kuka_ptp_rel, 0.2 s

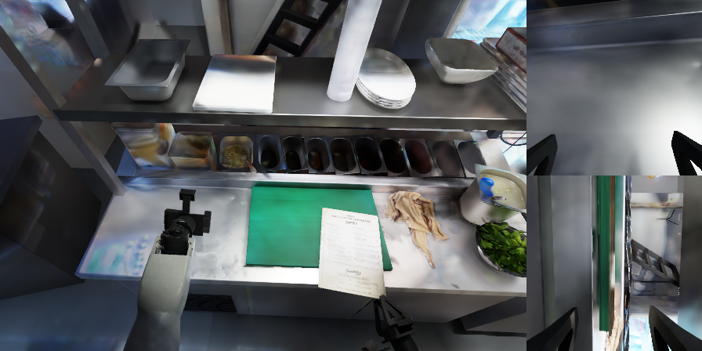R joints 28 -42 29 90 57 -9 -45, 348 -270 21, 96 29 0, 0 0 100, 55. L joints -5 9 1 -97 0 41 1, 599 295 88, 77 7 -63, -2 -99 -14, 89. Torso joints -170. Camera 158 60 821, 63 0 -77, 0 -100 0

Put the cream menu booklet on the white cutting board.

R: PTP_REL {A1 -1.21, A2 1.09, A3 -0.78, A4 -0.50, A5 1.08, A6 0.94, A7 1.67}
R: GRIP(55.9)
